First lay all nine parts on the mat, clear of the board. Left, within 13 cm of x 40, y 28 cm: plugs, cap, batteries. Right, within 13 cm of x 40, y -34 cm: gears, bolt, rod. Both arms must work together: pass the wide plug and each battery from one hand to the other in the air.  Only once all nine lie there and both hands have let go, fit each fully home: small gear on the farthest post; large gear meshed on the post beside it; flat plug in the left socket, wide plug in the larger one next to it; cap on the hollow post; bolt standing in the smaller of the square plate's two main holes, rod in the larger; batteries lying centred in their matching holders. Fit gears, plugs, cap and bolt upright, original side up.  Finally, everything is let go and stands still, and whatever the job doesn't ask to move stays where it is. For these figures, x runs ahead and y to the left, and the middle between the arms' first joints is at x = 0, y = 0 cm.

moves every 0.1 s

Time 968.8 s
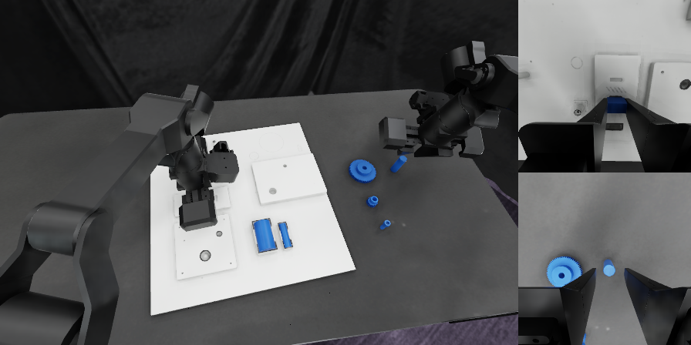C558 R586618337502598522599500489034 L475629312508600502521500402018

L500500500500500500522
L500500501501500500514
hold
hold
hold
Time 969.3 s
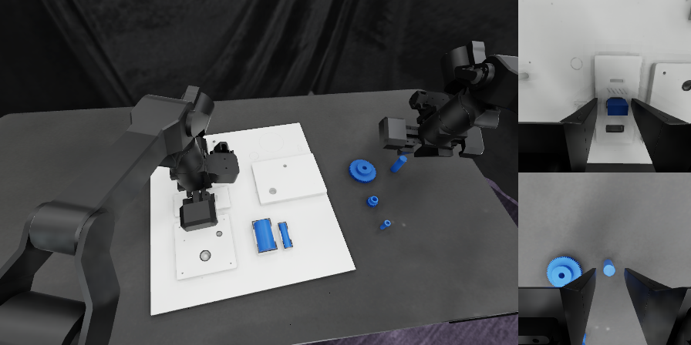C558 R586618337502598522599500489034 L475630312508600502521500402039

hold
L500491499
L500481499
L490473503501492500489
L480470505501484499489
L484482504501487499500
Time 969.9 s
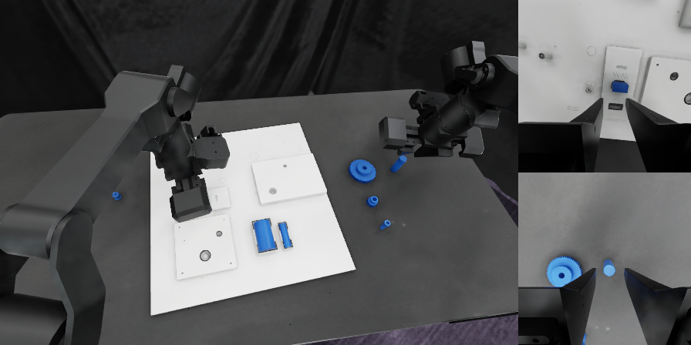C558 R586618337502598522599500489034 L471621313508600503530501405026

L495494501500496500500
L502501500
hold
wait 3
L497500500500498500500
L491501502501492500500
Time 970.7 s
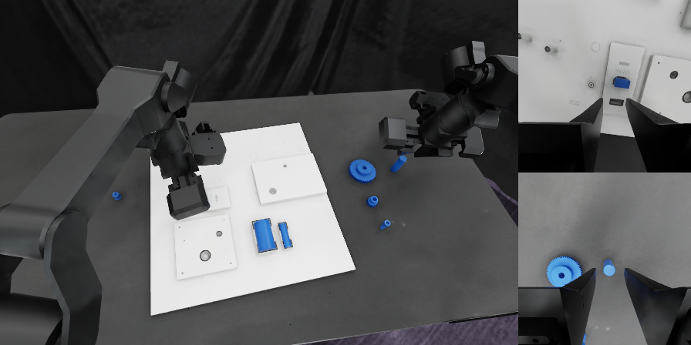C558 R586618337502598521599500489034 L469620314508600504536501407027

L480502504501485500500
L470502506502477499500
L461503505502471499500
L456503504502466499500
L450503503502462499500
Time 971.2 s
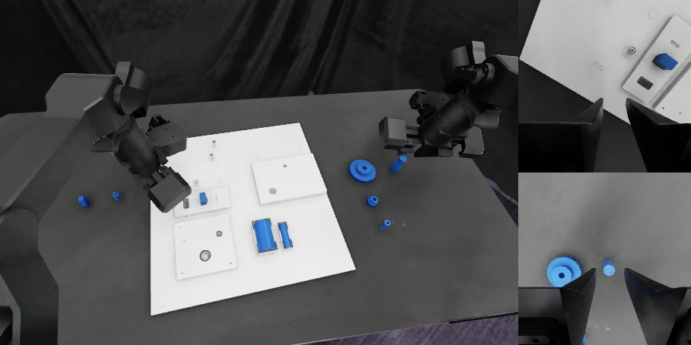C558 R586618337502598521599500489034 L452621316505599510574503433027

L447504501503460498500
L446504498504459498500
L446505495504460497500
L448504493504461497500
L453503492504463498500
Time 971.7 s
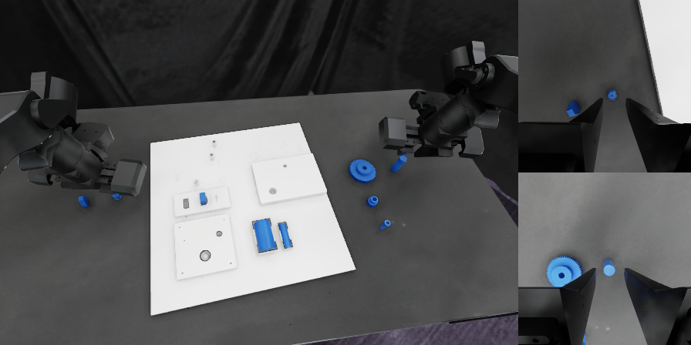C558 R586618337502598521599500489034 L425624314499599517600502496027

L459502491504468498500
L467502491503474498500
L475503492502480498500
L484501496502488499500
L494499499501496500500
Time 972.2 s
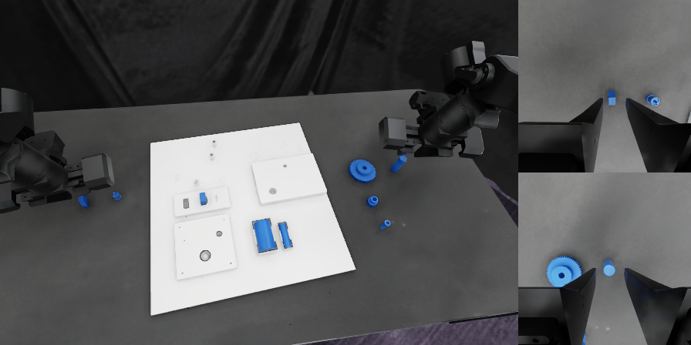C558 R586618337502598521599500489034 L412625311494598520595500532027

hold
hold
hold
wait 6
L500506499500498500500
L500512500501497500500
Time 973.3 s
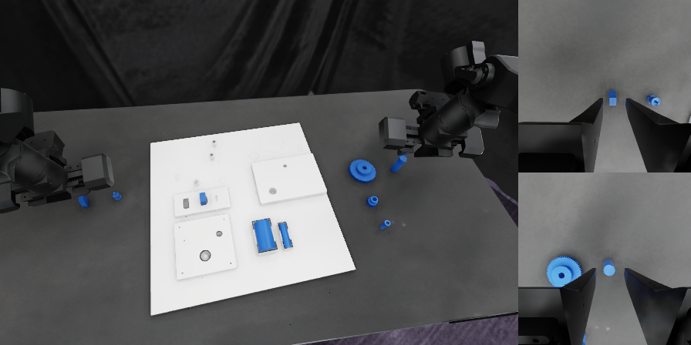C558 R586618337502598521599500489034 L412626311493598520595500532027

L500513499500497499500
L499509499
L500508500
L500508500
L500506499
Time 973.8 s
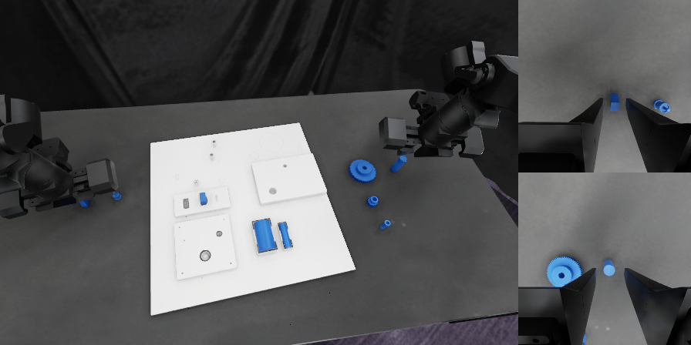C558 R586618337502598521599500489034 L412630311493598520594500534027

L500503500500500500473
L500502499500500500473
L500500500500500500487
L500501500500500500494
L500501500500500500494
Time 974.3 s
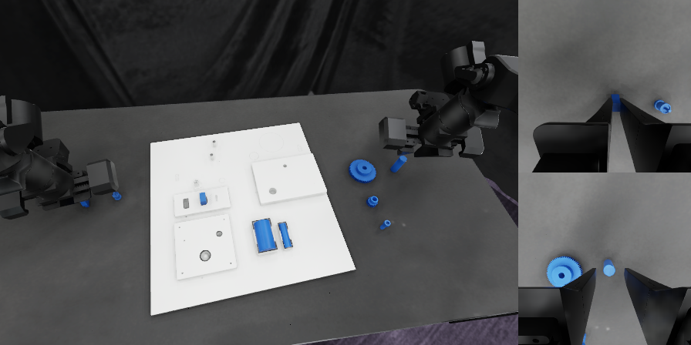C558 R586618337502598521599500489034 L412630311493598520594500534006

L501502499500500500494
L501495499
L500488499
L516478503500501500494
L532471507500502500494
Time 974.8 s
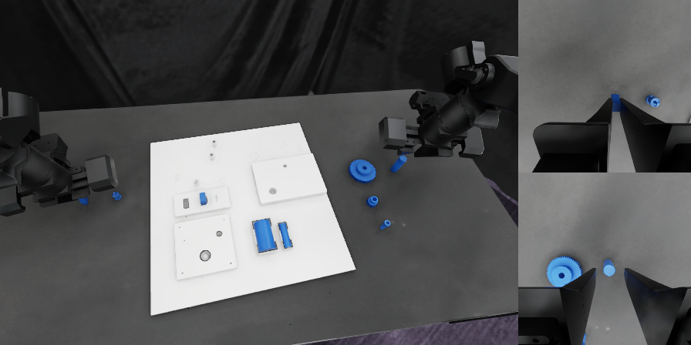C558 R586618337502598521599500489034 L415625311493598520594500534006

L525481506
L508493502
L497501500
hold
hold
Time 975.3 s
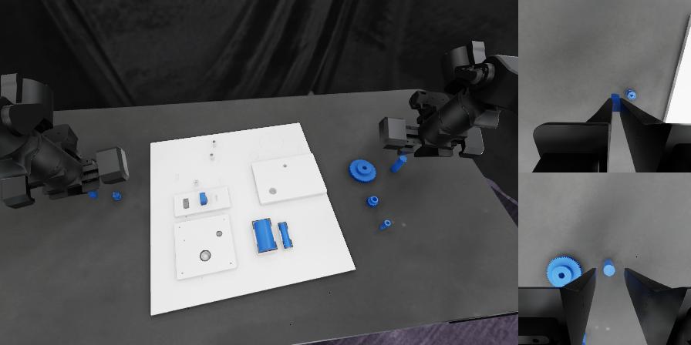C558 R586618337502598521599500489034 L420621312493598519594500533006

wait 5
L510500502
L537501504500503500494
L569503505500506499494
L589504501500507499494
L593504495500507500494
